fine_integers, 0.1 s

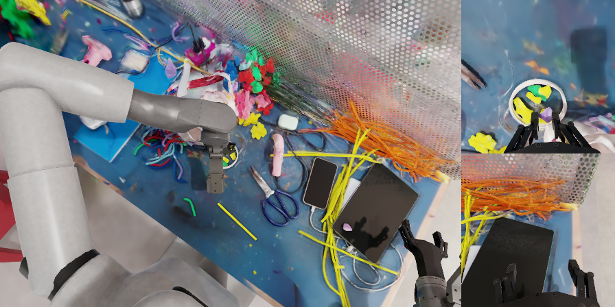R 471 -332 118, 81 21 -55, 25 -97 -1, 72. L 341 208 39, 0 0 -100, -58 82 0, 19. Camera 201 62 846, 19 14 -97, 60 -80 0
47069,-33223,11796,-26423,-3307,-14159,7236,34147,20783,3898,9489,-29930,-58,1879

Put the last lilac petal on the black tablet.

47070,-33223,11796,-26423,-3307,-14159,7240,34184,20495,4199,9428,-30002,-66,1262
